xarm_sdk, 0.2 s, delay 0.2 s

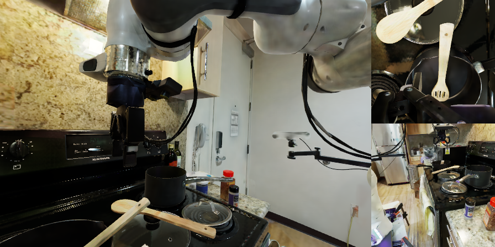R 599 299 302, 0 0 -100, -90 43 0, 88. Camera 348 512 380, 46 -89 2, -89 -46 5
arm.set_servo_cartesian([598.7, 299.4, 302.3, -179.9, 0.2, -115.5])
arm.set_gripper_position(850)

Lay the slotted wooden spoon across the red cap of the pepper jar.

arm.set_servo_cartesian([596.6, 292.6, 270.0, -179.9, 0.2, -115.5])
arm.set_gripper_position(500)
